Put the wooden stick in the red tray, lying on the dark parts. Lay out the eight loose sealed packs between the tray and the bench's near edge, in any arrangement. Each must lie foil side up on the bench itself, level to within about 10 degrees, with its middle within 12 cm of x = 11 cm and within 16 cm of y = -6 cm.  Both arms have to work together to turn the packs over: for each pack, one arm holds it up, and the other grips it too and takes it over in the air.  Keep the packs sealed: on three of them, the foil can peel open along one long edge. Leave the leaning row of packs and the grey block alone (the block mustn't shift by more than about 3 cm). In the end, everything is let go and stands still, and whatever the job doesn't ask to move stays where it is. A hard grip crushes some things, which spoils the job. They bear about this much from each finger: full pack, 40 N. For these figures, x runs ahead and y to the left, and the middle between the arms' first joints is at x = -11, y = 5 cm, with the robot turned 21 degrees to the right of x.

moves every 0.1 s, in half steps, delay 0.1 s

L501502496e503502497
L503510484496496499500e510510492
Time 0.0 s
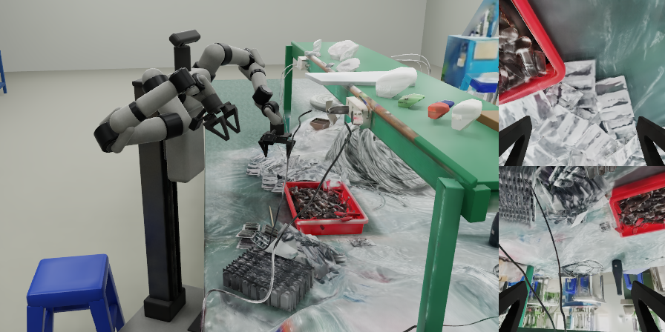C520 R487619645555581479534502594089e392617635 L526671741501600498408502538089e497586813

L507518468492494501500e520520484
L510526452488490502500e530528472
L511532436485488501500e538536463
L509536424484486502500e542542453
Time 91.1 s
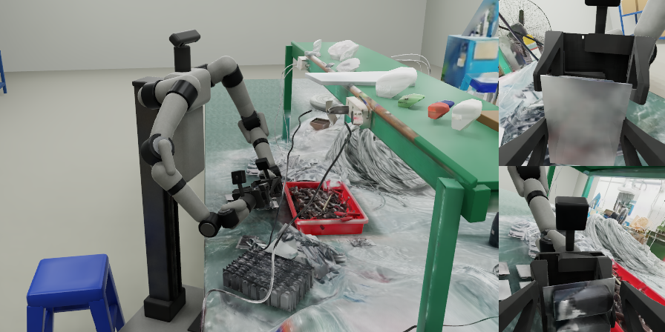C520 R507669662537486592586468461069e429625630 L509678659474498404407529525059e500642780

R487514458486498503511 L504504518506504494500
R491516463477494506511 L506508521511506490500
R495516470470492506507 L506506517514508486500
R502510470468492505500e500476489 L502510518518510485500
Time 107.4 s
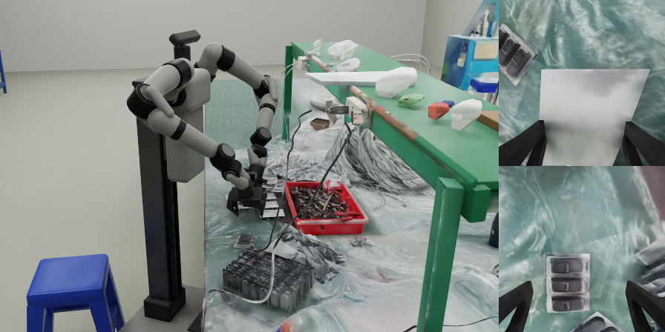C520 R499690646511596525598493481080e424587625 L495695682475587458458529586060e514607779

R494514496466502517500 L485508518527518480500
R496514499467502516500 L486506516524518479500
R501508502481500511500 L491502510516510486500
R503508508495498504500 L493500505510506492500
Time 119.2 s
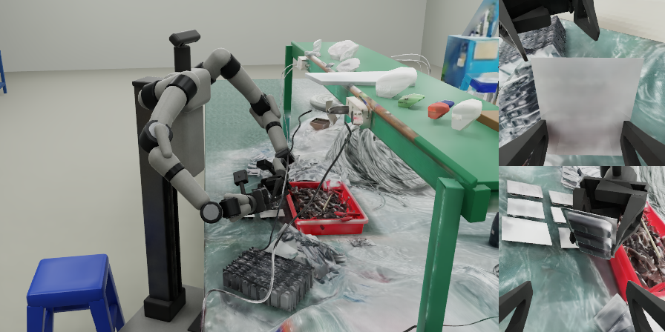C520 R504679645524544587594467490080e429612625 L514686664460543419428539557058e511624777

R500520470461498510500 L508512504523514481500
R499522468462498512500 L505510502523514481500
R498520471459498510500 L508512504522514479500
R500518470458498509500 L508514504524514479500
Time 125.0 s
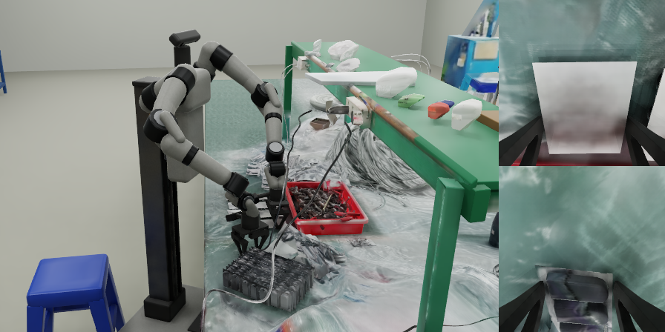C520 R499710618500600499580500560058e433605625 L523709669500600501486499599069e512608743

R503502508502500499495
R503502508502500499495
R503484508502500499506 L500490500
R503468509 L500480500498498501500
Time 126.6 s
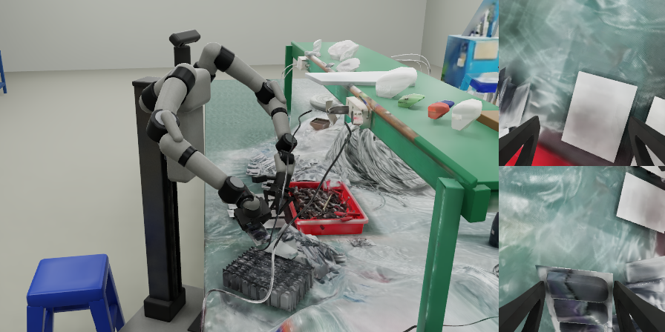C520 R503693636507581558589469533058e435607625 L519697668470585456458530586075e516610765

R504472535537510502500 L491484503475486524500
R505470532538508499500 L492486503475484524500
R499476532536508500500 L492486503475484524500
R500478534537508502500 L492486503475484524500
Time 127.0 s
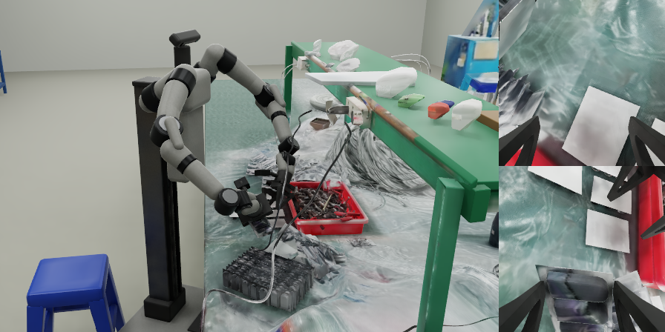C520 R505688641512565575591462518058e437611626 L517693667463571440446536576075e515615771

R500476534539508501500 L492484503475484524500
R503474531538510499500 L492486503475484524500
R500476534536508500500 L492484503475486524500
R499476532536508500500 L492486503475486526500
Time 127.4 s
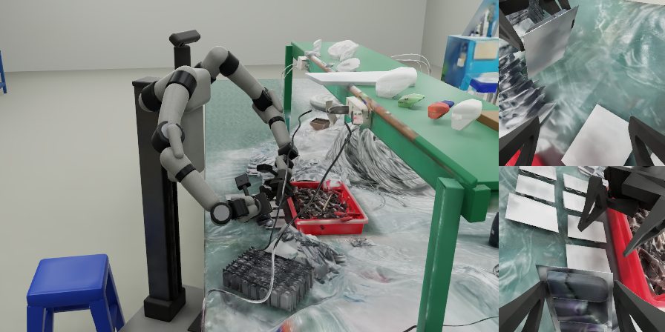C520 R506683649519540590592461498058e437617628 L515689667460549423431539561075e512622777

R501474532535510498500 L494486502475484524500
R500474536537508497500 L495488504477484523500
R496484523521502499500 L498496505486490516500
R496486518519504500500 L499496504488492513500
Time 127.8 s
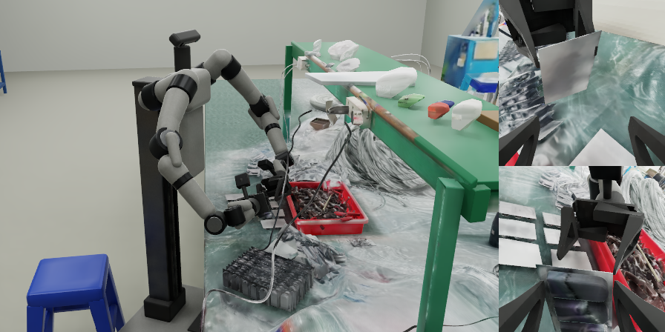C520 R506679655525518595591463483058e435621629 L513686667460530413421537549075e509628780

R502480516521506499500 L503490501486490514500
R502480516523506498500 L499492503486490516500
R495492510511502500500 L498502505493494509500
R496490508508500499500 L503500503494494506500
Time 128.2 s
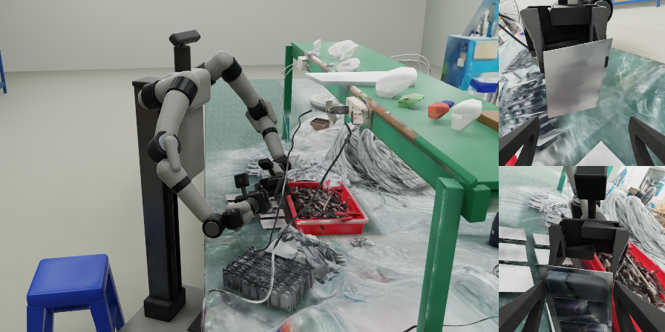C520 R507676659529505596590465474058e433624630 L512684667463519409416534542075e507631781

R500488506510502498500e485510501 L505496502492494507500
R500488506511502500500e485512501 L503496501493494509500
R496494506509502501500 L501498502495494508500
R496492501509502501500 L500496500494494506500
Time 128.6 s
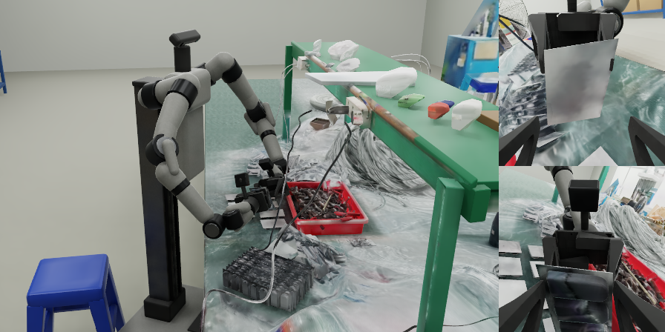C520 R508674661531497595589467470058e432626630 L512683667465513407413532537075e505634781

R498490505508502499500 L503494501492496507500
R498490505508502499500 L501496502494496506500
R500492500
R497496497
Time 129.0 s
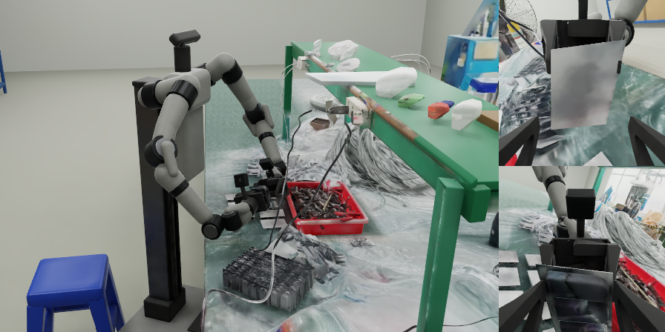C520 R508673662533492594589469466058e431627631 L512682667467508406411531534075e504635781

R499496496
R499496496
R499496496
R499496496
R499496498
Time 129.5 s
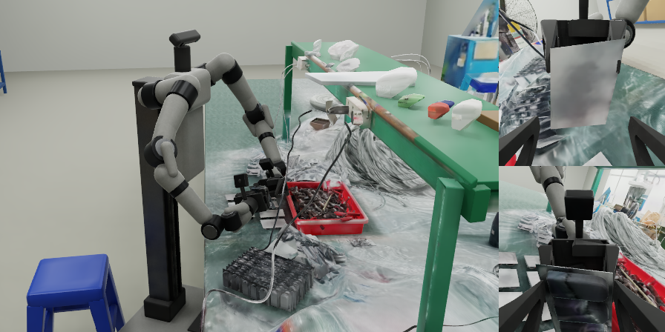C520 R508673662533492594589469466058e431627631 L512682667467508406411530533075e504635781

hold
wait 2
L495496485498500494500
L489492470498498488500
L485490463497498486500
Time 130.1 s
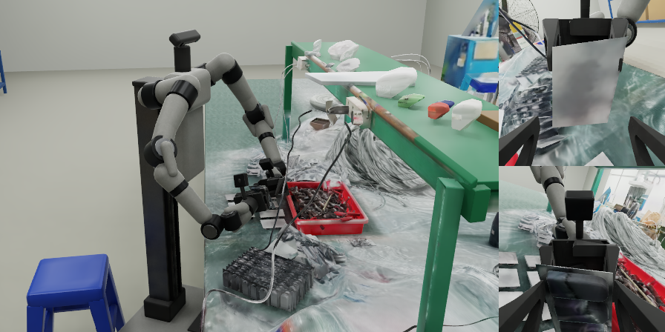C520 R508673662533492594589469466058e431627631 L513682665470509405411534532075e504635781

L486486462497500486500
L488494472498502490500
L490496478
L493498488499500498495
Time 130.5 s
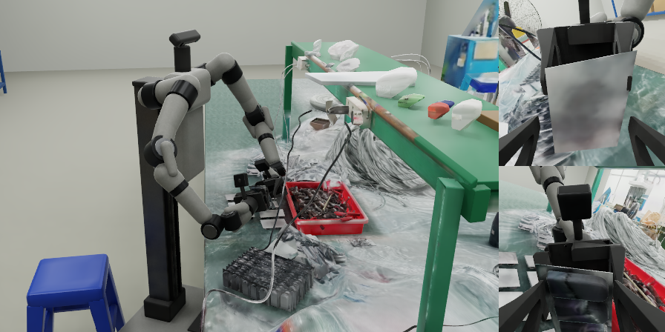C520 R508673662533492594589469466058e431627631 L510680660470508405413539531075e504636778

L498500494502500499495
L499502498502500499492
L497502499502502499492
L497502499501502497492
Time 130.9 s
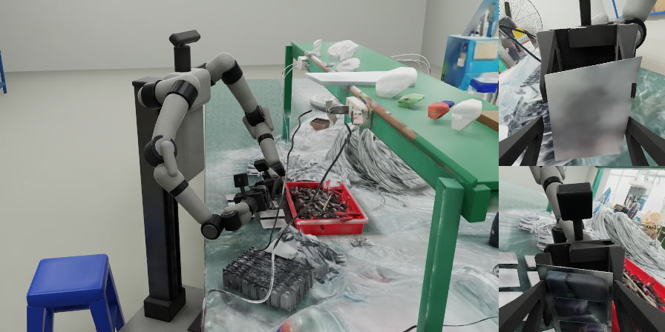C520 R508673662533492594589469466058e431627631 L510681659471509405413539530064e504636777

L500500500501500497492
L500500500500500500492
L500500500500500500492
L500500500500500500495
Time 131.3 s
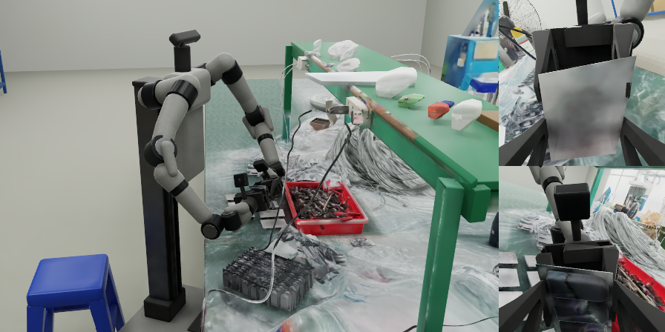C520 R508673661533492594589469466058e431627631 L510681659470509405413539531059e504636777

L500500500500500500495
R500500500500500500514 L500500500500500500506
R500500500500500500512
R500500500500500500508
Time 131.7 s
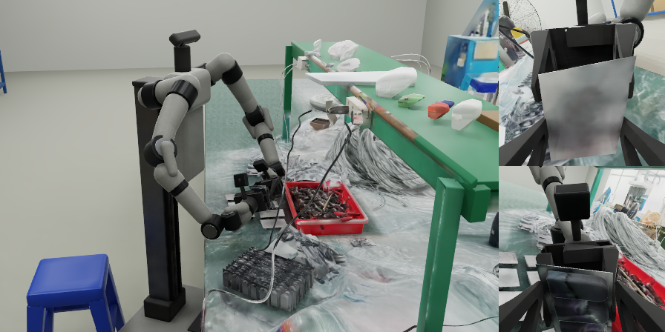C520 R508673661533492594589469466070e431627631 L510681659470509405413539531059e504636777

hold
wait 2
R493502479 L500500506501502497500
R488502460498500501500 L503502514503502497500
R491504450492502503520 L499506515511506490500
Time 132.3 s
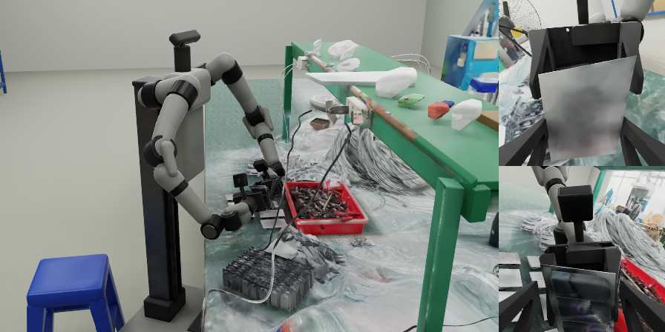C520 R506672659531492595589468468070e430627630 L510681660470509405413539531059e505635778

R493506451489502506520 L492512513520510484500
R499502456488502509512 L488514509525514480500
R503498456486502507500 L489514506524514479500
R505494456484502508500e492482490 L489516506528514477500
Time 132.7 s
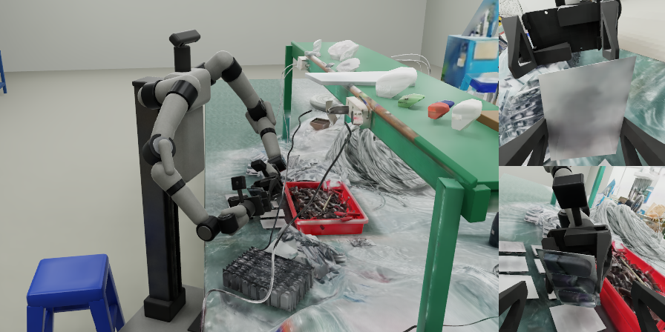C520 R505673652532500595590470470089e429625629 L508684662466528410421543544059e508629779

R506496457482502509500e492482490 L486518507530516476500
R505498460484502508500 L486516507529516475500
R501502468484500510500 L489516504529516475500
R504500463482502509500 L484516504529516475500
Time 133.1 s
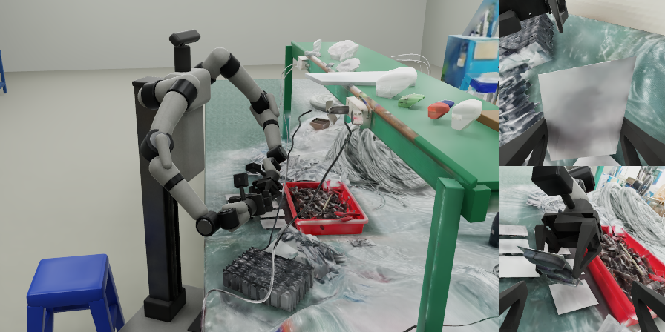C520 R506673645531512594592472473089e429621627 L505689664464552423433543560059e511622777

R508494459481502507500 L483512500527516475500
R506496457482502509500 L481512500527518475500
R507498459483502511500 L484514502529518475500
R507496459482504509500 L485512501529516475500
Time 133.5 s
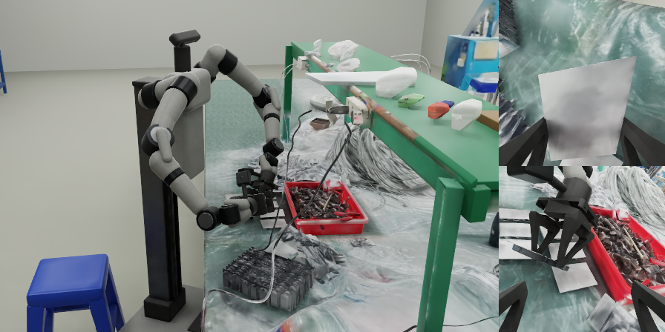C520 R507673639530525592594474477089e430617626 L502693665467572440447539575059e514615772

R506494457484504508500 L483512500528516477500
R506496457484504508500 L483512500528518477500
R505498460482502509500 L481514500530518476500
R507494459481502507500 L483514500529516475500
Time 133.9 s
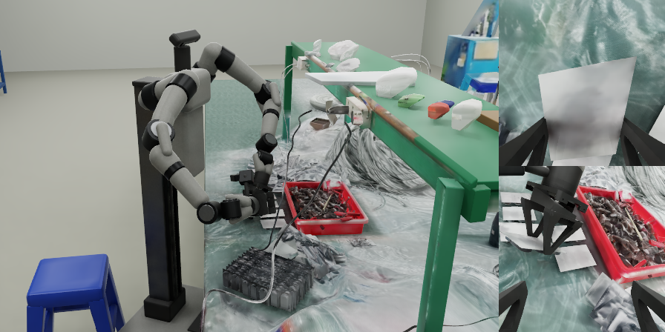C520 R507673633528537589595477480089e431613625 L499697666474588460461528588059e515610764

R510490456481504507500 L482512498529516475500
R507494468489504504500 L483514500530516476500
R505496483 L487514498529516475500
R502500493 L487514500526516478500
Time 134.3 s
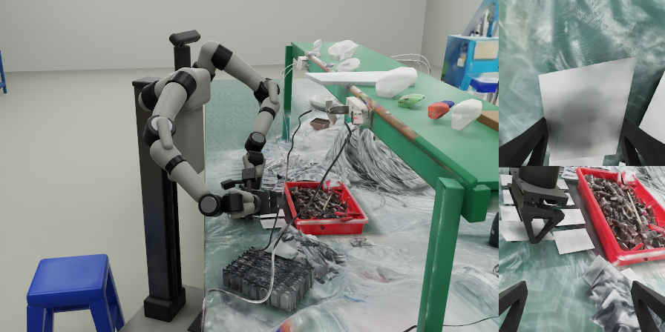C520 R508672628528544585595478480089e432610624 L496700667484596479473516595059e515606754

R501500496 L487514500525516480500
R501500496 L491518499519512482500
R501500496 L493518498516508486500
L494520500512506491500
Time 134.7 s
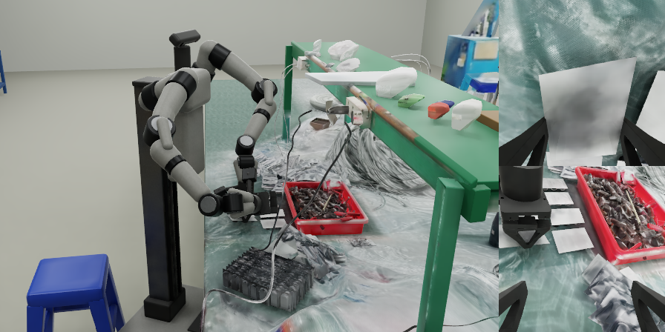C520 R508672627528544585595478480089e432610624 L493704667496600497483502599059e512605743

L496522499506504494500
L498524501
L496526501
L497516499500502500514
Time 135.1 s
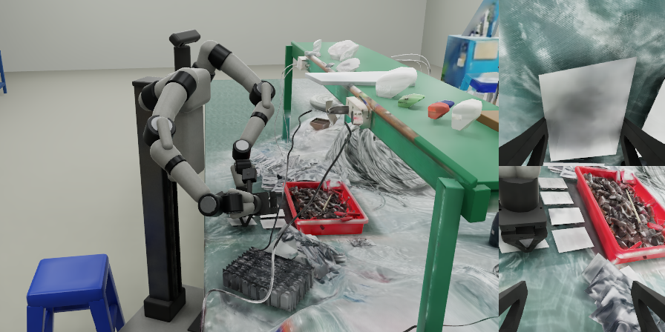C520 R508672627528545585595478480089e432610624 L494708667500600500484500599059e510606739

L496508499500502500512
L494502496500502500508
L495502498
L496502499
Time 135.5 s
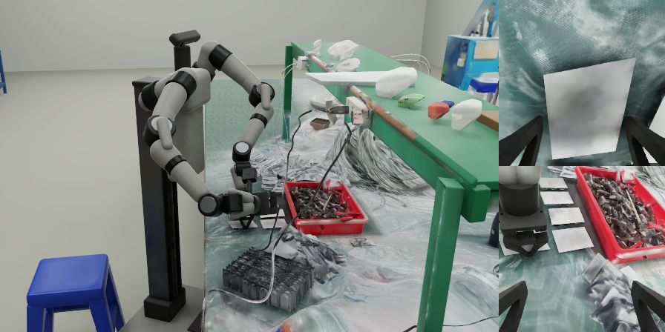C520 R508672627528545585595478480089e432610624 L494709667500600500485500599070e510607739

hold
L497482499
L497468499
L498464501
L511468502
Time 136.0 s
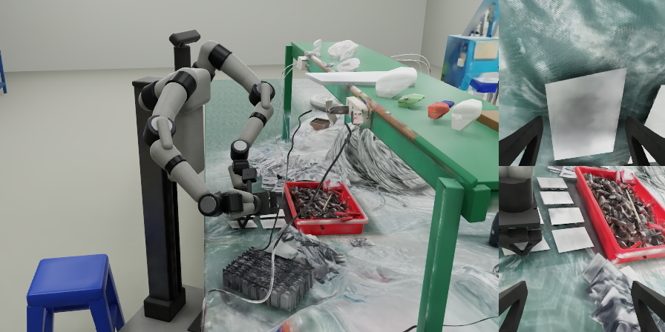C520 R508672627528545585595478480089e432610624 L491705667499600500487500599070e510606739

L513476506
L508480504
L505482502e502478499
L505484502e501480497
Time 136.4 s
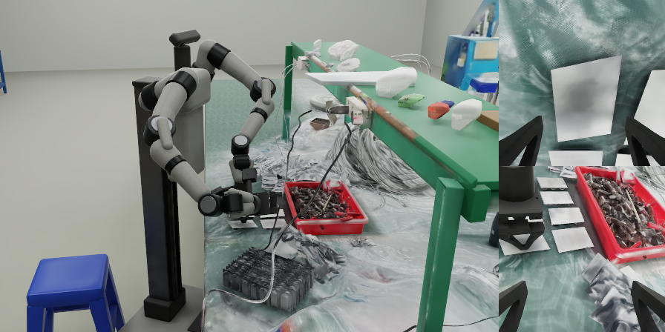C520 R508672627528545585595478480089e432610624 L492701668499600501486499599070e511602740

L506484500
L502486499
L502486499
L507488502
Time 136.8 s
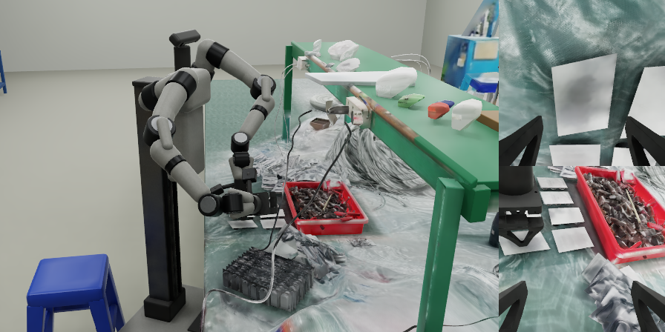C520 R508672627528545585595478480089e432610624 L492700667500600501487499599070e511600739

L506492500
L504496501
L504496501
L504498501
L504498501
L504498501
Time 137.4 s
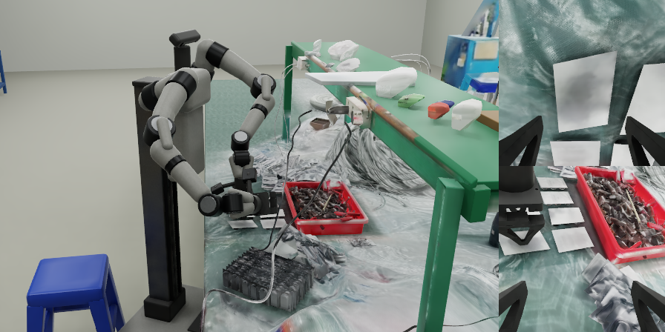C520 R508672627528545585595478480089e432610624 L492699667500600501486499599070e511599740

L504498501
hold
hold
hold
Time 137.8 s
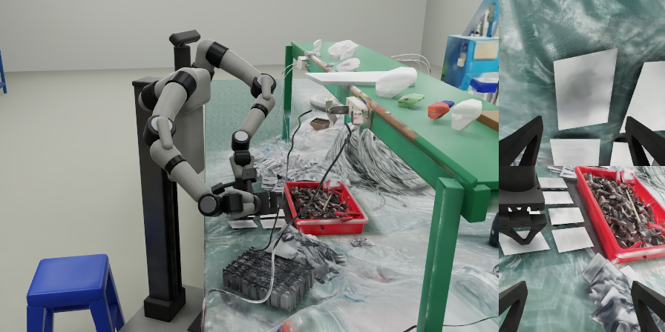C520 R508672627528545585595478480089e432610624 L493698667500600501486499599070e511599740

hold
hold
hold
hold
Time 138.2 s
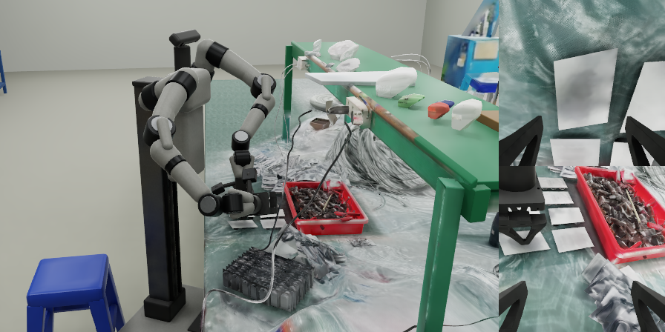C520 R508672627528545585595478480089e432610624 L493698667500600501486499599070e511599740

hold
hold
hold
hold
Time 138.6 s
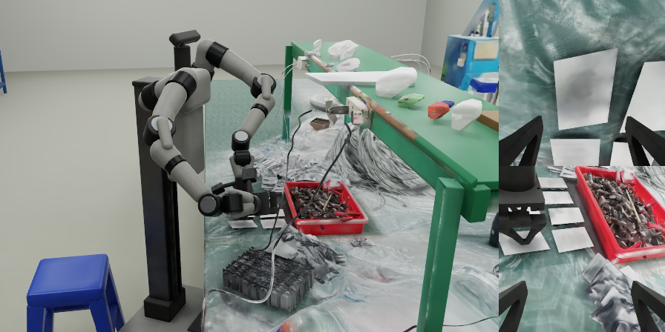C520 R508672627528545585595478480089e432610624 L493698667500600501486499599070e511599740

hold
hold
hold
hold
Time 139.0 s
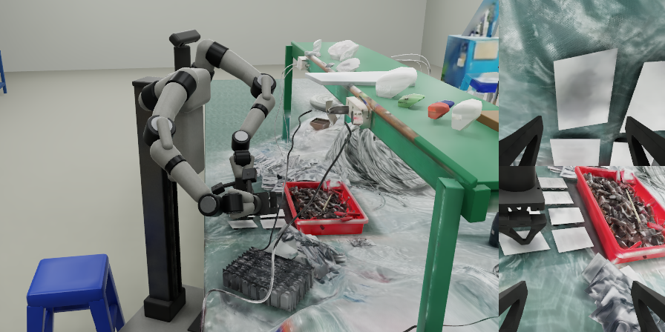C520 R508672627528545585595478480089e432610624 L493698667500600501486499599070e511599740

done
